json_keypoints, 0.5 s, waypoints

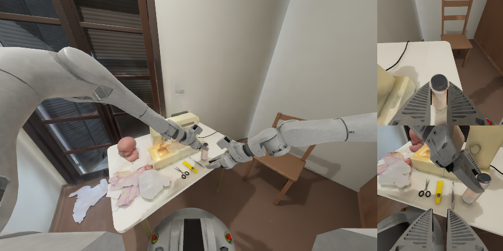R 310 -101 116, 39 51 -76, 80 -60 1, 33. L 457 -97 118, 41 -62 -67, -84 -55 0, 37. Base. Camera -125 24 592, 89 -1 -46, -1 -100 0
{"right": {"points": [263.0, -162.2, 207.6, 288.2, -84.6, 115.7, 331.1, -116.5, 116.0]}, "left": {"points": [408.3, -22.8, 198.7, 433.1, -112.7, 117.8, 481.2, -81.3, 118.1]}, "base": [0.0, 0.0, 0.000]}

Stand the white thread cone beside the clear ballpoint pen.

{"right": {"points": [263.6, -162.0, 207.8, 287.7, -83.7, 115.8, 331.9, -116.9, 115.8]}, "left": {"points": [411.8, -21.9, 194.8, 452.3, -101.5, 114.0, 469.0, -90.6, 114.1]}, "base": [0.0, -0.2, 0.001]}
